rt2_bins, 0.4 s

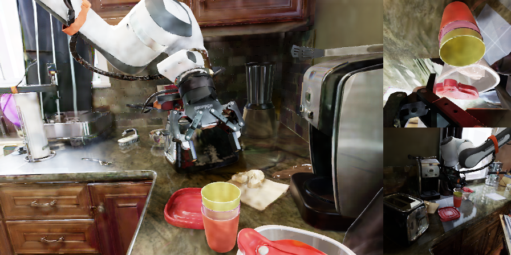R 492 -60 187, -10 -53 -84, 97 -23 4, 88. Camera 231 -399 365, 51 82 -27, 84 -54 -5

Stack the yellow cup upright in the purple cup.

0 129 129 128 128 128 128 0
